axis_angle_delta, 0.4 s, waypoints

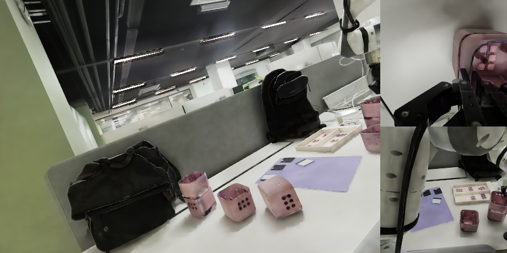R 427 -456 141, 5 7 -100, 25 97 8, 4. Camera -83 600 399, 95 -30 -7, -31 -88 -36

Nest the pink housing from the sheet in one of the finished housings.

position: 0.2 -0.9 -0.3; rotation: -0.54 0.83 -0.17 2.8; gripper: 0.0
